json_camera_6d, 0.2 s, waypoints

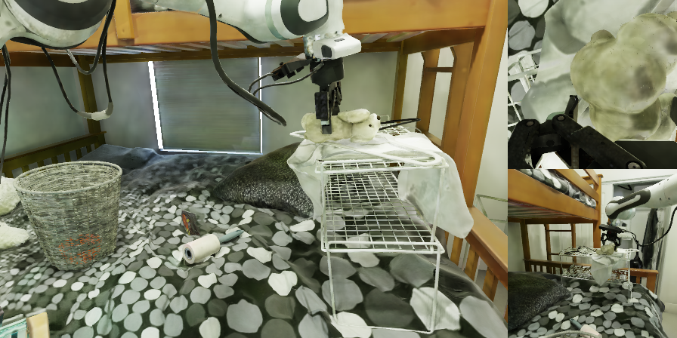R 190 -101 758, 18 89 42, 43 -46 78, 89. Camera 560, -4 -95 -30
{"arm": {"position": [0.190, -0.101, 0.758], "rotation": [-0.885, -0.035, 0.464, 0.427, -0.457, 0.780], "gripper": 0.089}}

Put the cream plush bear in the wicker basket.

{"arm": {"position": [0.194, -0.099, 0.760], "rotation": [-0.884, -0.021, 0.467, 0.425, -0.454, 0.783], "gripper": 0.089}}
